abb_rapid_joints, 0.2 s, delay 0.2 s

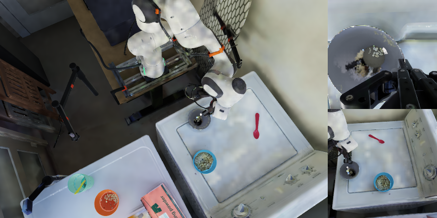R joints 1 -3 14 -134 -12 127 23, 472 92 56, -3 -18 -98, 2 98 -18, 3. Camera 636 -267 1158, -26 14 -95, 48 88 0
MoveAbsJ [1.3,-2.6,13.7,-133.7,-12.1,126.9,22.9], vmax, fine, tool0;
g_MoveTo 3.2;

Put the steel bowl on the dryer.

MoveAbsJ [1.2,-6.4,13.8,-132.8,-11.5,124.0,21.5], vmax, fine, tool0;
g_MoveTo 0.3;
